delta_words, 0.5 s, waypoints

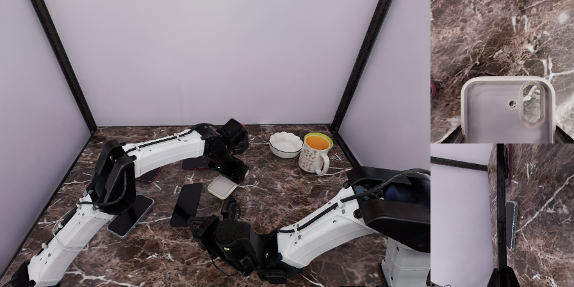R -65 554 338, -69 29 66, 33 94 -7, 8. L 53 603 550, 31 90 31, 77 -5 -63, 75. Camera 666, -1 64 76, 100 1 0

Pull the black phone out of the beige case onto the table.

R right 16 down 55 near 3 tipaway 1 ccw 8 tipright 11 close 8 L right 3 down 34 away 11 tipleft 3 close 20
